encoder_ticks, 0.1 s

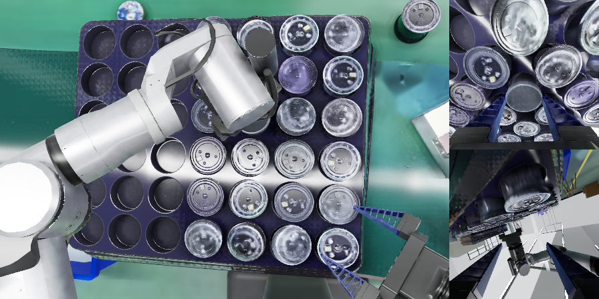R joints 37 -33 0 -135 -104 49 22, 208 -84 212, 46 83 -32, -79 55 29, 96. L joints -88 39 -80 -76 90 76 -10, 417 72 136, 1 1 -100, 66 -75 0, 70. Camera 299 -1 901, 7 16 -98, 0 -99 -16
2471,1672,2054,510,868,2608,2294,96,1047,2489,1133,1182,3072,2917,1933,70

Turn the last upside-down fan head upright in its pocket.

2471,1672,2054,510,868,2608,2294,96,1031,2500,1143,1171,3084,2935,1929,55
